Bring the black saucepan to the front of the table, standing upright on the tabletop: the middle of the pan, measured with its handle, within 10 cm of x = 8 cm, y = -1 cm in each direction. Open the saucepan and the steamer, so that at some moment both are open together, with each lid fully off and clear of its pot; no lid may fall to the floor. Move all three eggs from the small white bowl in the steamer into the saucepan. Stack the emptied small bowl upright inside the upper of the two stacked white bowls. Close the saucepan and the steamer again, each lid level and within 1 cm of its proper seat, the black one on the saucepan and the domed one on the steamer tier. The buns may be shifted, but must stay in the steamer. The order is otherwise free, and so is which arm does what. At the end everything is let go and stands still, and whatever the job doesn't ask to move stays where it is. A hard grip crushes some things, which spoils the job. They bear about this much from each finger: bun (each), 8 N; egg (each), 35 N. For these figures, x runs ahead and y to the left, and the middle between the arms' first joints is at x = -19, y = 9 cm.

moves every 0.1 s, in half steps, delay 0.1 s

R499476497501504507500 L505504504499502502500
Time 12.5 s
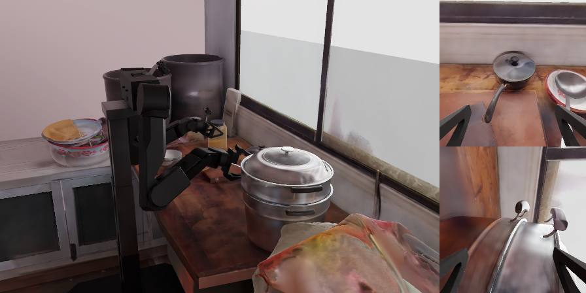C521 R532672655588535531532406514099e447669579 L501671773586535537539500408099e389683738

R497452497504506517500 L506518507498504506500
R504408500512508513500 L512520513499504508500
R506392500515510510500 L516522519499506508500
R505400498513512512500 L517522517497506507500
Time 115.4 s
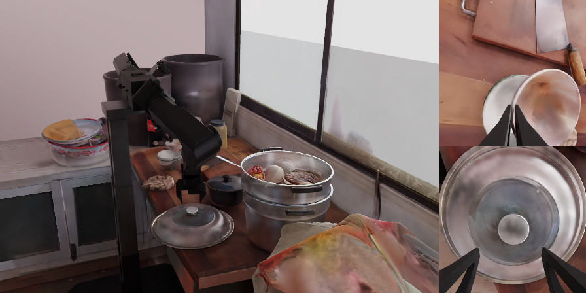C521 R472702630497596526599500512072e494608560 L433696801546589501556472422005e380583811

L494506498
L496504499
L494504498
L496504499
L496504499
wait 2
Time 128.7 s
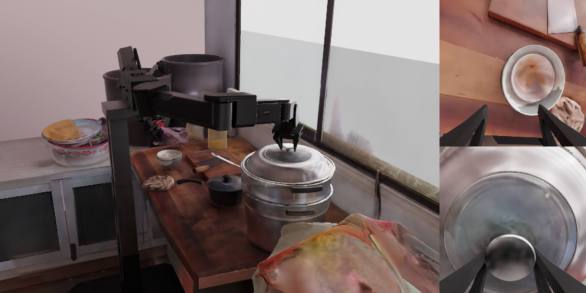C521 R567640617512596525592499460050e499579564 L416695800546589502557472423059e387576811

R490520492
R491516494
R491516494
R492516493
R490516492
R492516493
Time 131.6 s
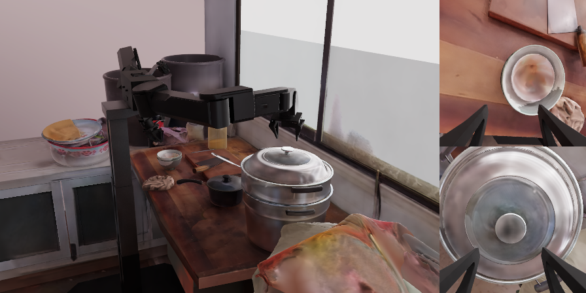C521 R565627614511597523592499461072e495576561 L416695800546589502557472423059e387576811

R499498493
R499498493
R498498495
R498498495
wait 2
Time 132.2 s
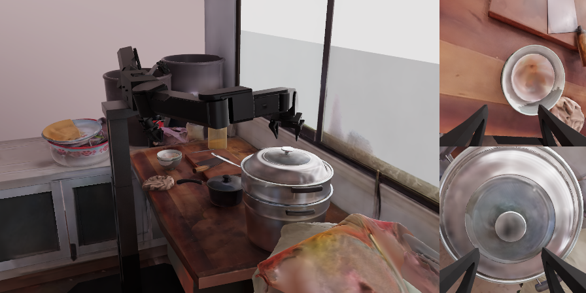C521 R564627613511597524592499460072e495576561 L416695800546589502557472423059e387576811

hold
hold
hold
hold
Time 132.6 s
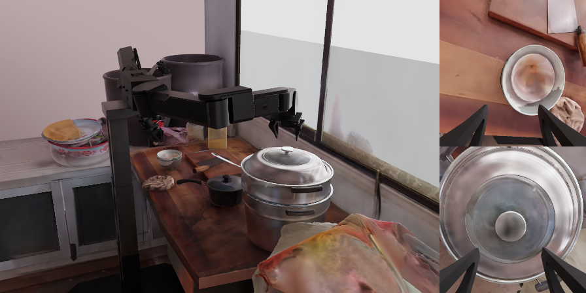C521 R564627613511596524592500460072e495576561 L416695800546589502557472423059e387576811

hold
hold
hold
hold
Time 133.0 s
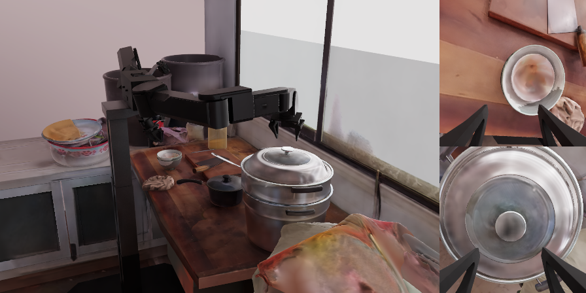C521 R564627613511596524592500460072e495576561 L416695800546589502557472423059e387576811

hold
hold
hold
hold
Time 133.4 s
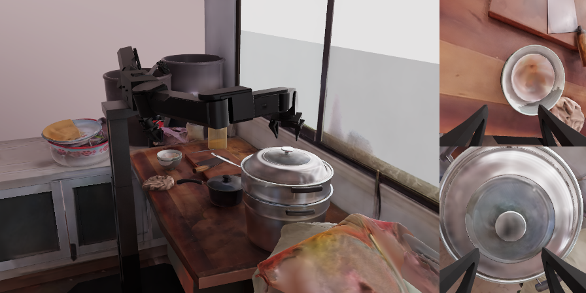C521 R564627613511596524592500460072e495576561 L416695800546589502557472423059e387576811

done
